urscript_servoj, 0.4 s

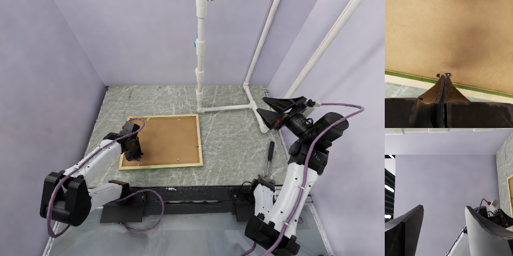R joints -33 43 58 -16 -63 89, 230 -256 422, 86 50 -1, -1 0 -100, 52. L joints -14 68 37 -46 -7 -31, 185 262 51, 25 5 -97, 31 -95 3, 0. Camera -123 6 855, 52 -3 -86, -2 -100 2
servoj([-0.5791, 0.7475, 1.0057, -0.2850, -1.1024, 1.5592]) # right
rq_move(104) # right
servoj([-0.2362, 1.1875, 0.6514, -0.8081, -0.1149, -0.5418]) # left
rq_move(255) # left

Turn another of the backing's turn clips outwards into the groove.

servoj([-0.2502, 1.2082, 0.6390, -0.8039, -0.1085, -0.5392]) # left
